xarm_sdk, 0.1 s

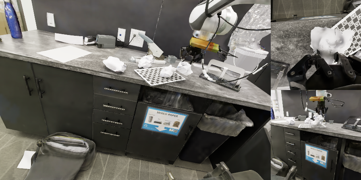R 716 -116 124, 19 -1 -98, 35 94 5, 42. Camera 32 367 358, 82 -24 -52, -18 -97 18
arm.set_servo_cartesian([716.2, -116.0, 124.2, 176.8, 10.5, 159.2])
arm.set_gripper_position(404)

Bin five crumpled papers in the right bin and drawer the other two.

arm.set_servo_cartesian([663.3, -154.8, 119.0, 176.0, 17.8, 157.6])
arm.set_gripper_position(43)
